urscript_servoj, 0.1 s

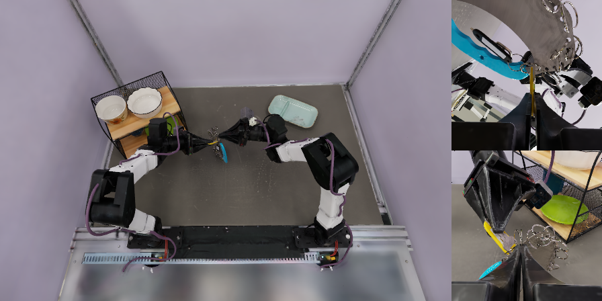R joints 30 110 54 67 -56 5, 333 54 190, 6 99 10, 100 -7 5, 2. L joints -8 84 42 7 56 -93, 308 103 181, 34 -88 -32, 62 -5 79, 4. Camera -165 16 960, 49 3 -87, 0 -100 -3
servoj([0.5243, 1.9222, 0.9355, 1.1690, -0.9741, 0.0831]) # right
rq_move(250) # right
servoj([-0.1324, 1.4715, 0.7348, 0.1289, 0.9832, -1.6222]) # left
rq_move(244) # left

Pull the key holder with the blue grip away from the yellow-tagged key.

servoj([0.5201, 1.9197, 0.9422, 1.1379, -0.9679, 0.0837]) # right
rq_move(255) # right
servoj([-0.1223, 1.4661, 0.7367, 0.1883, 1.0138, -1.6145]) # left
rq_move(255) # left
